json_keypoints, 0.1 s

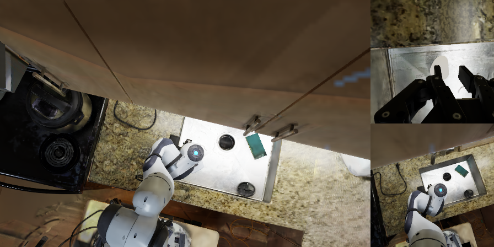R 459 -92 182, 4 17 -99, 100 -7 3, 27. Camera 329 -133 1761, 17 4 -98, 22 -98 0
{"arm": {"points": [454.3, -112.0, 300.1, 436.1, -90.5, 181.2, 482.7, -93.7, 182.6]}}

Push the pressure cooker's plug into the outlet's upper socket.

{"arm": {"points": [464.8, -88.8, 344.3, 439.1, -80.7, 222.9, 503.4, -71.6, 227.4]}}
